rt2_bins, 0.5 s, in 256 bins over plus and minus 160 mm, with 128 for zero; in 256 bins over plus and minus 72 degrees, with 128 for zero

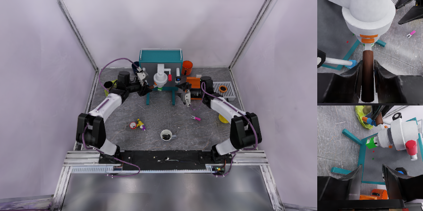R 364 -76 202, 23 94 -26, 56 9 83, 45. L 383 94 202, 45 -83 -35, -88 -48 1, 22. Camera -171 29 951, 50 1 -87, 0 -100 -1

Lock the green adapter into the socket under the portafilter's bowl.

0 128 128 128 128 128 128 117 129 125 135 129 128 127 255
